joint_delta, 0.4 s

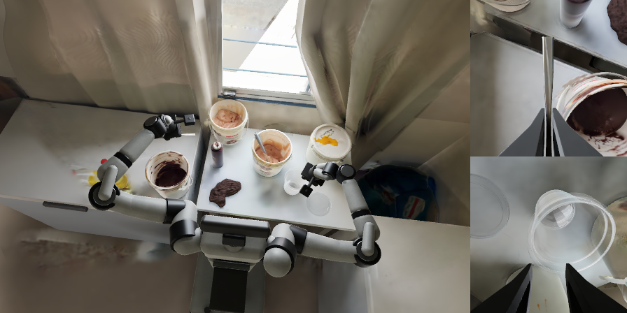R joints 50 100 69 -120 -1 -50 -72, 359 -306 187, 13 10 -99, 41 90 15, 31. L joints 23 115 55 -124 51 42 -65, 453 293 305, 19 -23 -95, -93 -35 -10, 7. Camera -164 -1 1346, 46 3 -89, 11 -99 2

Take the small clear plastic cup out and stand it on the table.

R509498483522512510494499 L509447497492489521528493
